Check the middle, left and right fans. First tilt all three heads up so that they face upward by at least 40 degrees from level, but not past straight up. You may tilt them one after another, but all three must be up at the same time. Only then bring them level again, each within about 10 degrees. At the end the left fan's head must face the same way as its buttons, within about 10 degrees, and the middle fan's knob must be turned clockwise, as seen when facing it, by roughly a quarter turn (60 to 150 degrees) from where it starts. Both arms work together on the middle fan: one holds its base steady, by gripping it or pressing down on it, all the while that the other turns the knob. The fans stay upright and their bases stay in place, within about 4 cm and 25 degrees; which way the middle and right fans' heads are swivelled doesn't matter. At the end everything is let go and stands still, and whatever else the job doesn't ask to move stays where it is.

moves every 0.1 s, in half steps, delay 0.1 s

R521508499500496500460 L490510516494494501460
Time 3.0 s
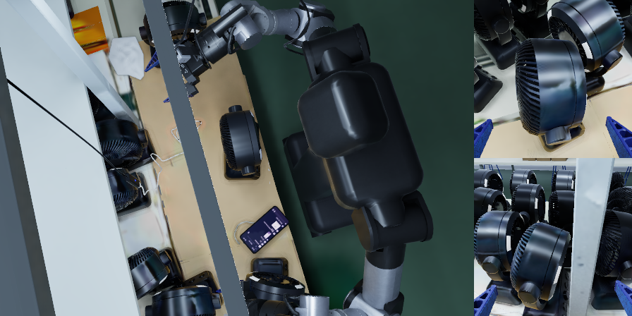C579 R440810358418524449447501585103e551824412 L485817207420560500500499600104e586817208

R542514495500492500460 L482518533485488501460
R577524495500488498460 L475530564478486505460
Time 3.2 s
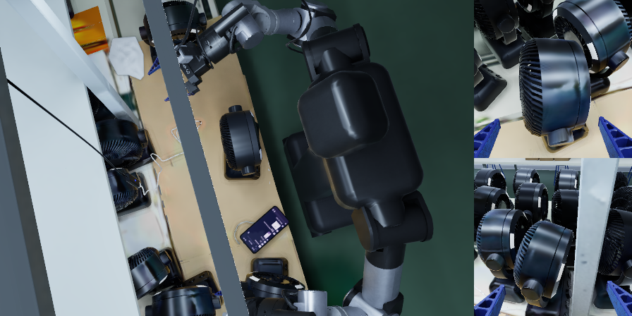C579 R444812357419524446445501583070e556823412 L484819209420560493494505600071e585818209

R602530493499484498460 L470538577475484509460
R614534496500482492460 L475544591477488511460
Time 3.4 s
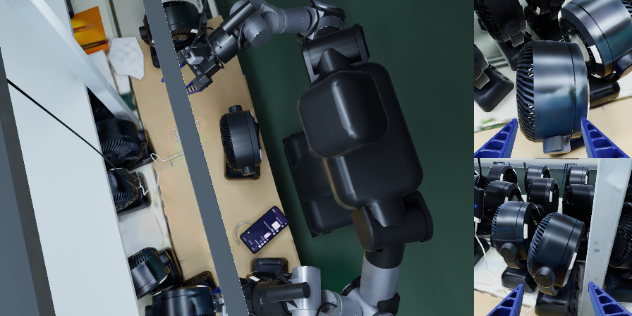C579 R455815356423524441439502579042e566822412 L480822215419555480485514598043e583822213

R616532496501482488460 L482542586476490515460
R618526497500480484474 L499544584477496517474e522544554
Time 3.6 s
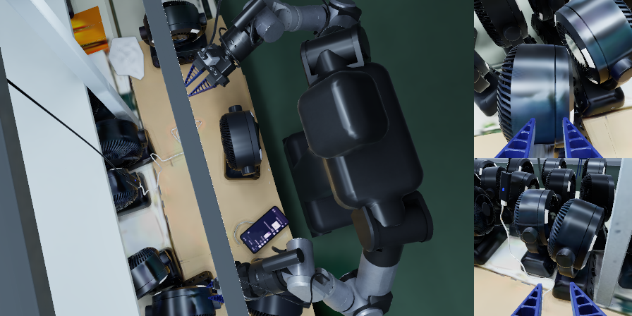C579 R467818355429527435434505575008e577819412 L478826222417548470479523595010e582827218

R620524497499478479492 L510546582479498520491e548540556
R618520497500476475500 L532548573480504526500
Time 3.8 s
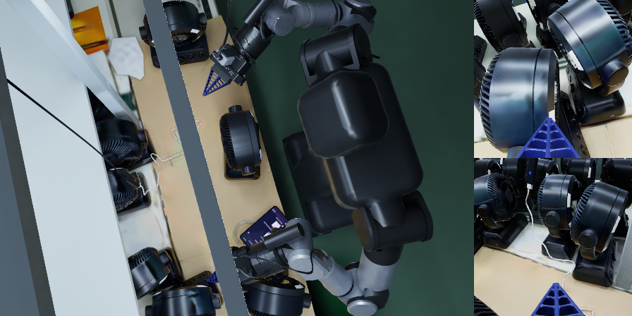C579 R480820354437532429428511568000e585814412 L479829229414537464474529592000e587831224

R618518495498474473500 L549550571481510528500
R617518490497472470500 L588552545486514524500
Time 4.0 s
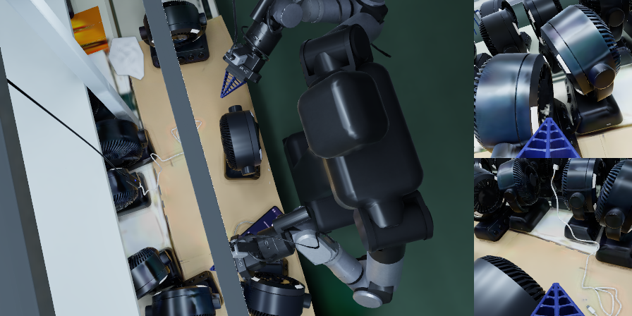C579 R493822353449537423423519560000e591810412 L483832236409523465473533591000e600831228

R616520486496474466500 L614546529491518521500
R606534469495476462500 L633534504496508509500
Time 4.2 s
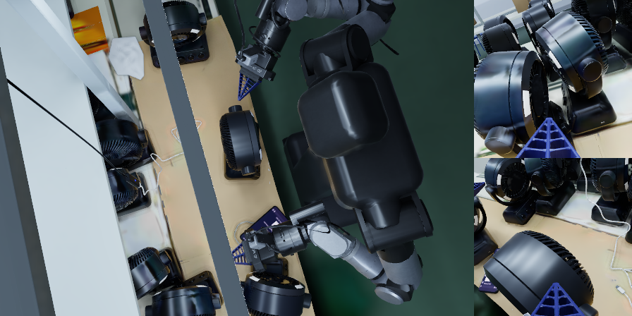C579 R505824351461540417420530552000e594806412 L494834239405511470475533591000e617825230

R595546452493476459500 L636528491502500500500
R573558435490482463500 L629510485506492501500
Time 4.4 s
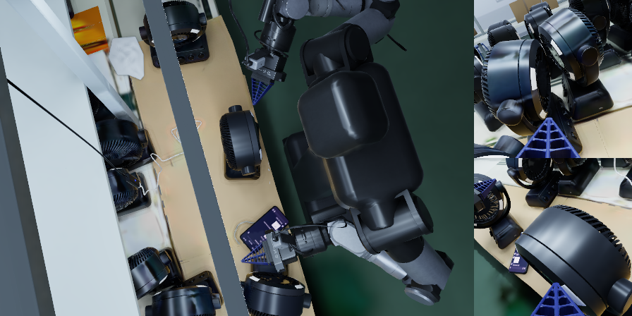C579 R515829346474543414422543545000e595804413 L508837238405510470475532591000e631815230

R554566426489490469500 L624508486507488497500e584394518
R535546438490496479500 L588504492507490497500
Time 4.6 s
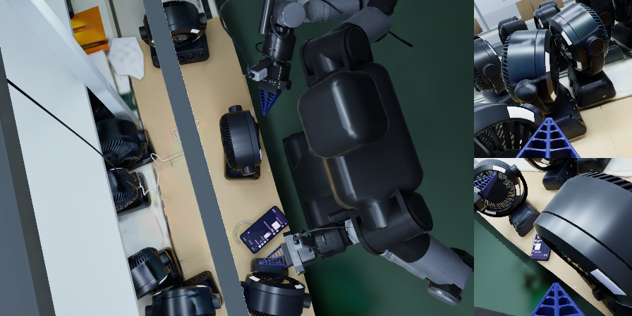C579 R521836339483543412426553541000e595805412 L521837236406510466471530591000e640805232

R520528457493498486500 L557504495505494497500
R509512479496500493500 L527502498
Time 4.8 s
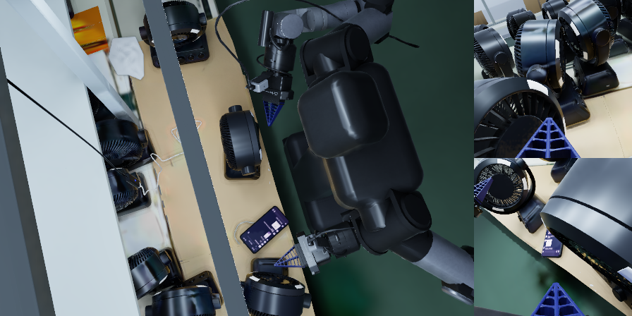C579 R523839335485542410428558539000e594807411 L527837235407512464469528591000e643799232

R501502494 L508502500
hold
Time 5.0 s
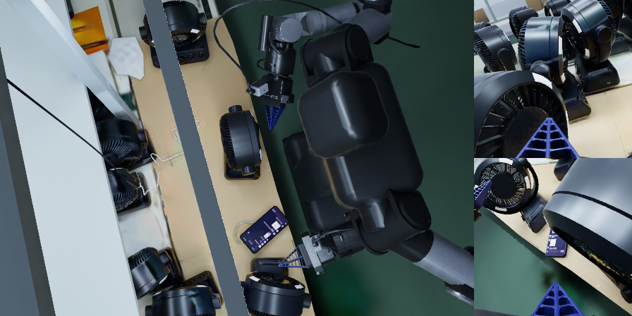C579 R523839334486541410429559538000e594807411 L528837236407512464469528591000e644798232

hold
hold
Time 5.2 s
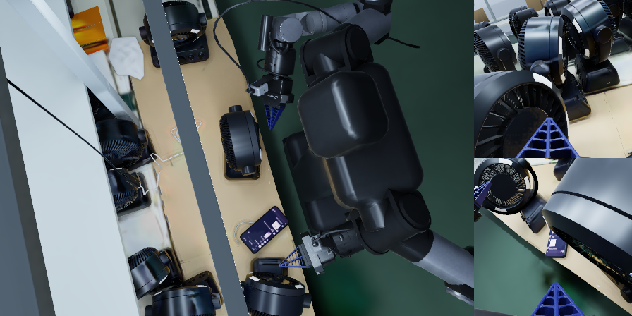C579 R523840334486541410429559539000e594808411 L528837236407512464469528591000e644797232

hold
R482492496497508497500 L499492477500498502500
R463482493494514492500 L498482456497496505500
R455476491494516492500 L494476445496494509500
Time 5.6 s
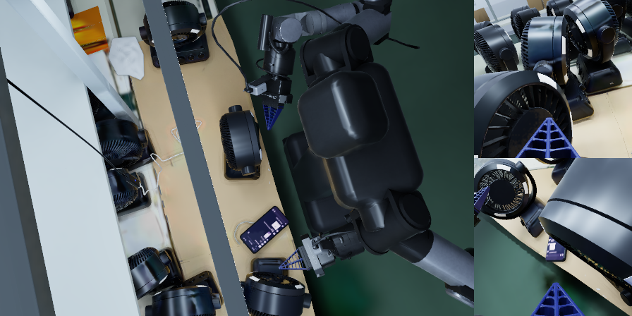C579 R519838333482539410433563541000e593809411 L528836231408510463467528590000e643796230

R453476491494516492500 L495478443496494509500
R455476490498510489500 L493480443496494507500
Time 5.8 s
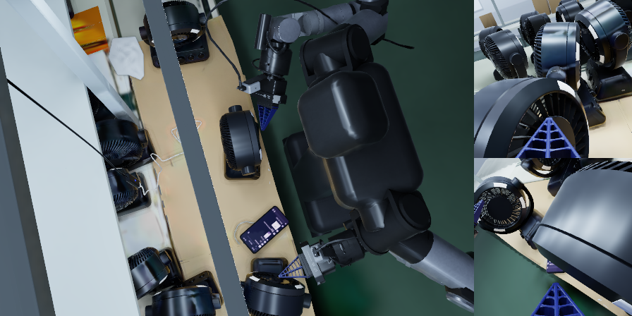C579 R514835333477538410439566543000e590810412 L527834225408507461464528589000e642795227

R455474490503502486500 L491480442498492508500
R449478488508498492500 L489488440498488508500
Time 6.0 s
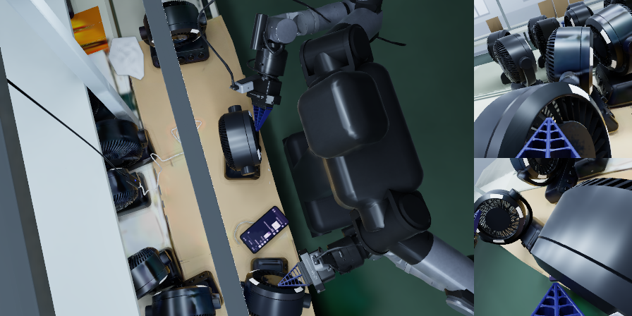C579 R510833331479540411444570544000e583811416 L526832220409505458461527588000e641794225

R445484489510498494500 L490496438497484503500
R445494489512500494500 L492504447496482499500
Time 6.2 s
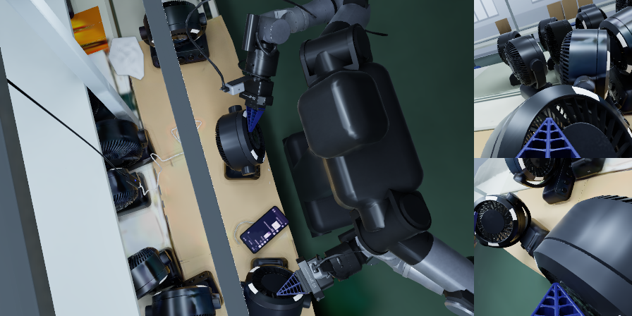C579 R505831330480543412446570547000e573811420 L525831213412503453456527585000e640796225

R445502487513504497500 L494506457497484497500
R457506490513504499500 L494506492499492496500
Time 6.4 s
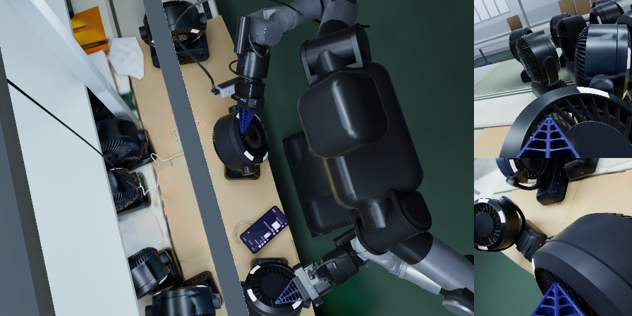C579 R499831329480548415448568551000e564811422 L524832209415504448451529582000e640798226

R469506493510504500500 L493502523501500496500
R471488512512508501500 L496504552506508501500
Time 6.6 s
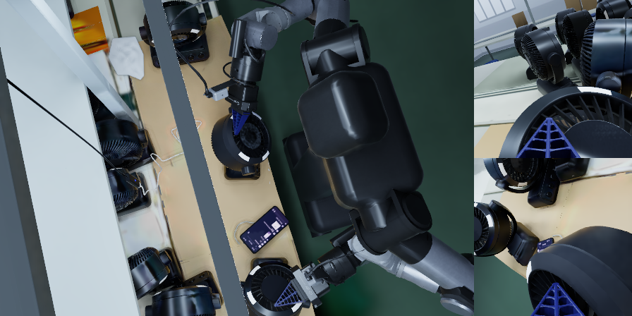C579 R496832328478551417449567554000e558810424 L524832211415505448451530582000e640800227

R471468528514512503500 L498506569507514504500
R450456556521524507500 L507520578514514501500
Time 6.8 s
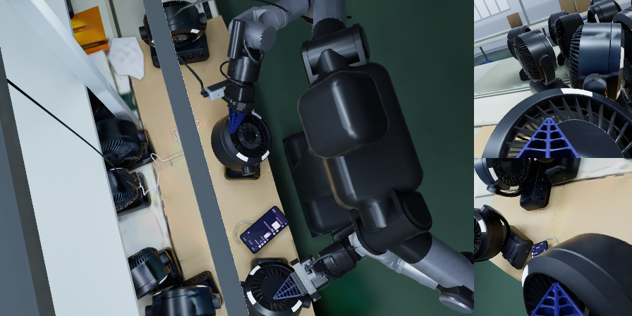C579 R492829331474555420452564560000e555807426 L523833218412505452455528585000e640801228

R431456576529532507500 L512528581519514498500
R420476588535538510500 L518528572519510496500e507492506
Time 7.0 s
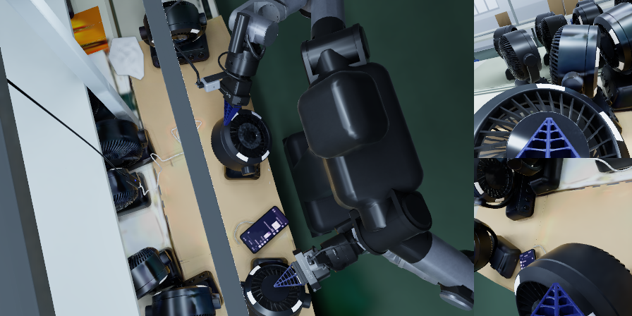C579 R485825339465562430459557571000e552802429 L525835226410508457460522589000e641800230

R415494591535540510500 L523526561520508494500e507490504
R425514593533540510500 L519518543515506495500
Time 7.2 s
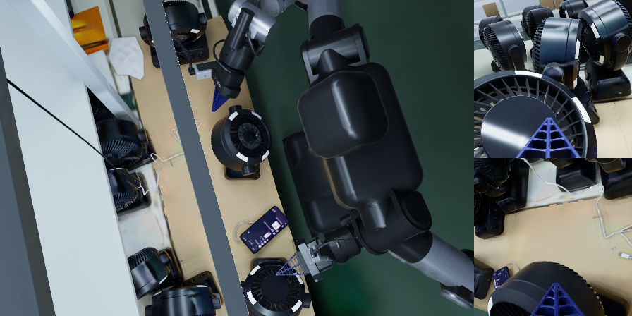C579 R476825349453569445470546584000e549797431 L527838232409512460462517591000e642799231

R426526598532540512500 L514512528509504498500
R440538599530538511500 L507506514
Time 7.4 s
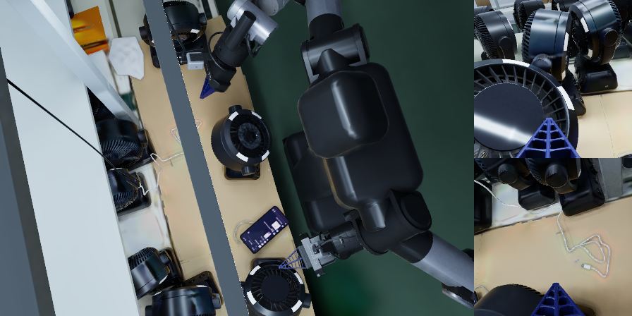C579 R468827360442572462482534592000e548794432 L528839235409514462464514592000e643799231

R448542601530536511500 L503504505
R456548603527536515500
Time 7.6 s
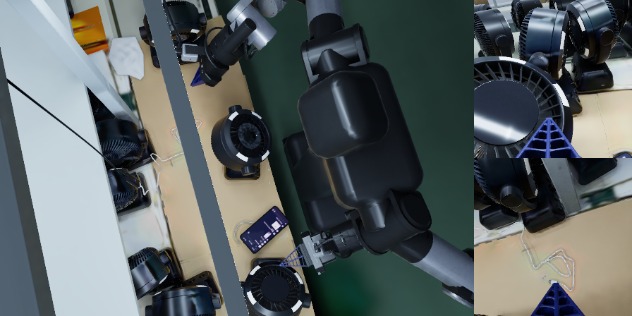C579 R461831371434572479494523597000e548793432 L529839236409515462464513592000e643798231

R461550604525534516500
R472554602523534518500
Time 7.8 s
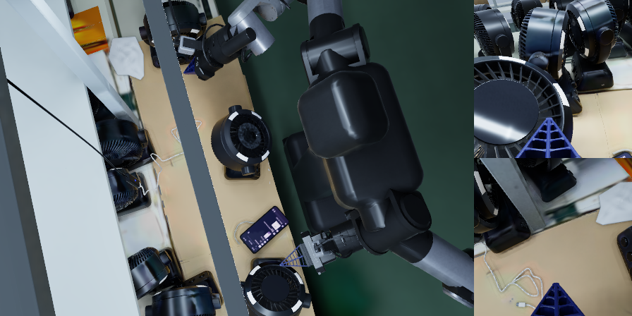C579 R456835382427568494505514599000e550796431 L529839236409515462464513592000e643798231

R474550603522532520500
R487540573516522512500
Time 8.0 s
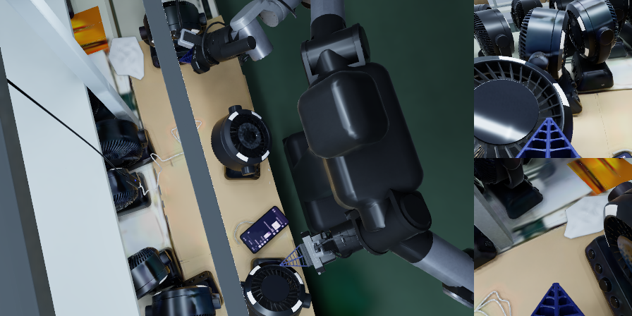C579 R453839393421561509516506599000e554800429 L529839236409515462464513592000e643798231

R493530550509516506500
R495512521503508505500
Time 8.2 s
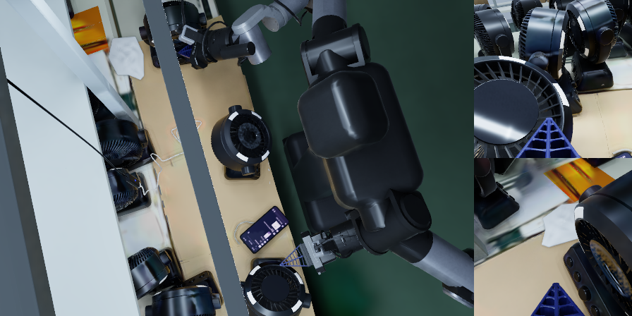C579 R452842398421559516522502598000e556803428 L529839236409515462464513592000e643798231

R499506504
hold
